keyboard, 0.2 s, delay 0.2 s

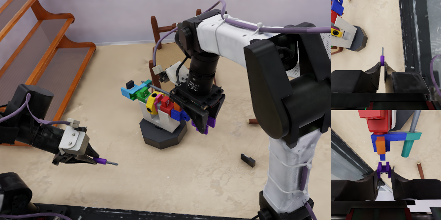R 6 574 479, -24 97 -5, 62 19 76, 38. L -270 590 416, 75 66 -3, -24 23 -94, 12. Camera 701, -12 73 68, 99 16 0

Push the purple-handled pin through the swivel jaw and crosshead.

R> x14 L> d26 r12 i5 q6 j3 x12
